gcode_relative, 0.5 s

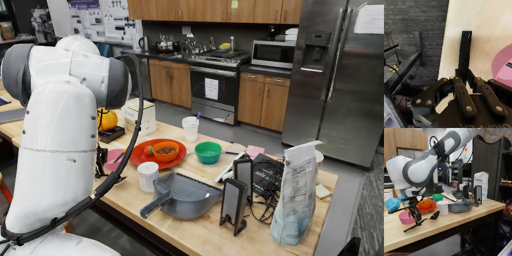R 422 383 30, -3 -21 -98, 100 0 -4, 20. Camera -122 -336 623, 79 43 -44, 46 -89 -3

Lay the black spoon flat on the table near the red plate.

G91 G1 X-1.7 Y-12.2 Z-5.9 A0.2 B0.2 C0.2 S0.0
